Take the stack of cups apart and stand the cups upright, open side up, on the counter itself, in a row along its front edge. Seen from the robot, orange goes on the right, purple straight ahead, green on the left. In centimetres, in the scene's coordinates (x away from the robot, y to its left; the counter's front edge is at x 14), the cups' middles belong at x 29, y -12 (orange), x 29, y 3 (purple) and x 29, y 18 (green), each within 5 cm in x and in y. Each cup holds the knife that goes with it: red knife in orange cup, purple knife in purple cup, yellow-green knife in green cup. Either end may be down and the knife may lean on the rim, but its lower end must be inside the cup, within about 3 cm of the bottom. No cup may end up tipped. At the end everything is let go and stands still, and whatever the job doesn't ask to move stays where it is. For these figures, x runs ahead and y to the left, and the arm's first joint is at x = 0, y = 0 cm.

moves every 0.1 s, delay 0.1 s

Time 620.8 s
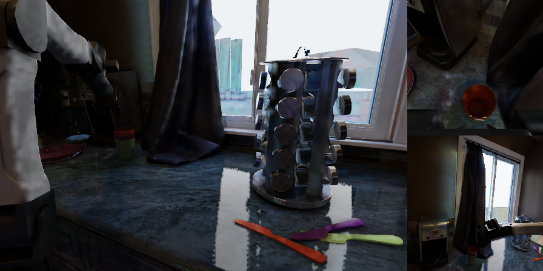C515 R421529431495559581599495509028

R494514503497497499500
R494514502497497499500
R494514502497497499500
R495512501497498499500
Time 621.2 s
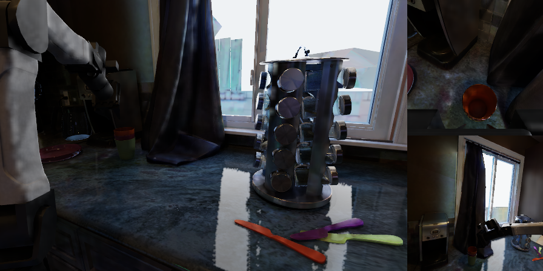C515 R420530432495559580599495510028

R497507501
R499502501
hold
hold
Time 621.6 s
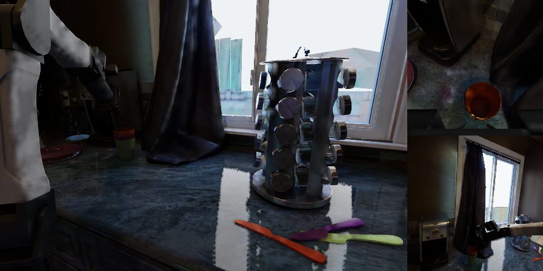C515 R419533432494561579599495512028

hold
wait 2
R497503505
R495506511
R490511520498500500500
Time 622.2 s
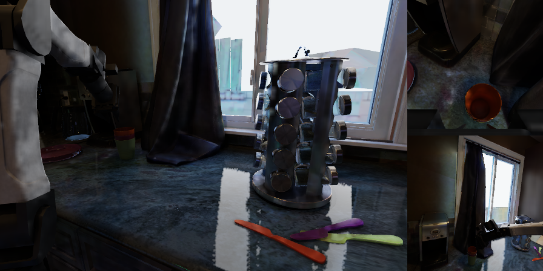C515 R418533434493561579599495512028

R488513525
R489511523498501500500
R492511517
R495510514499502500500
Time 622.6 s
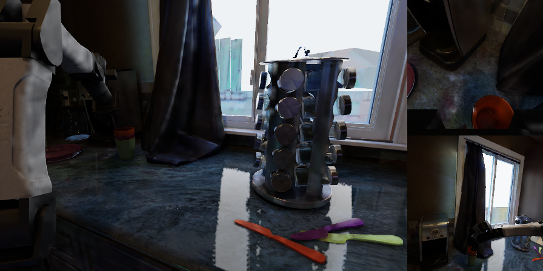C515 R414537441492563578599495515028

R497509512
R498509510
R499508507
R501507505499503501500
